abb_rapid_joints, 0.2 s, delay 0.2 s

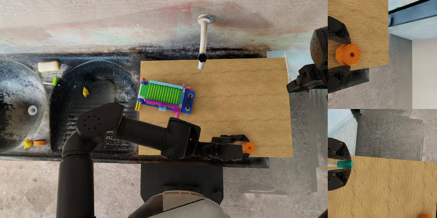R joints 56 -155 -9 -61 49 -67 -22, 442 -425 116, -16 -2 -99, -9 100 0, 16. L joints 105 166 69 -110 70 17 14, 224 -267 55, -2 -84 -54, -100 3 -1, 44. Camera 281 -5 890, 12 9 -99, 1 -100 -9
T_ROB_R: MoveAbsJ [55.6,-155.5,-9.2,-61.3,49.0,-66.6,-21.5], vmax, fine, tool0;
T_ROB_R: g_MoveTo 15.5;
T_ROB_L: MoveAbsJ [105.5,166.3,69.5,-110.2,69.7,17.4,14.0], vmax, fine, tool0;
T_ROB_L: g_MoveTo 43.9;

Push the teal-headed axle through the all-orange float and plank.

T_ROB_R: g_MoveTo 0.0;
T_ROB_L: MoveAbsJ [101.8,164.5,76.3,-116.7,76.1,24.3,16.1], vmax, fine, tool0;
T_ROB_L: g_MoveTo 0.0;
